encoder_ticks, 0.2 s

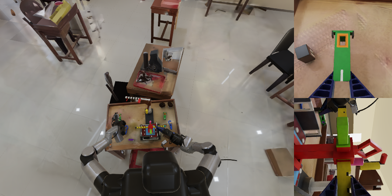R joints -51 -50 97 -73 120 56 5, 431 -58 147, 50 87 0, 1 -1 100, 20. L joints -50 56 -67 -85 18 46 9, 544 289 54, 70 9 -71, 14 -99 1, 22. Camera 51 19 1338, 50 -1 -87, -4 -100 -2
1466,1484,3153,1217,3411,2684,2100,20,1480,2682,1288,1084,2257,2571,2145,22

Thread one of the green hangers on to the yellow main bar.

1466,1484,3153,1217,3411,2684,2100,0,1502,2675,1322,1051,2250,2607,2066,0
